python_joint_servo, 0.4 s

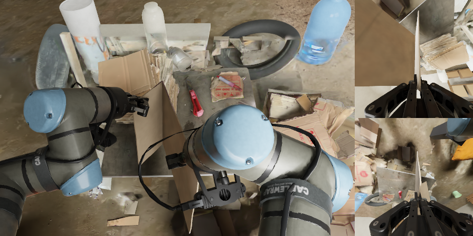R joints -14 -69 -116 -63 70 232, 312 56 328, 38 27 -88, -38 92 11, 4. L joints -69 -65 -130 -37 56 -142, 488 194 327, 66 -31 -68, 46 89 4, 6. Camera 0 6 864, 62 13 -77, 8 -99 -10
right.servo_j([-0.242, -1.202, -2.033, -1.098, 1.230, 4.044])
right.gripper.move(0.004)
left.servo_j([-1.205, -1.141, -2.277, -0.637, 0.980, -2.482])
left.gripper.move(0.006)

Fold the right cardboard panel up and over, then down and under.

right.servo_j([-0.276, -1.140, -2.102, -1.022, 1.261, 3.909])
right.gripper.move(0.000)
left.servo_j([-1.064, -1.162, -2.207, -0.936, 0.779, -2.099])
left.gripper.move(0.000)
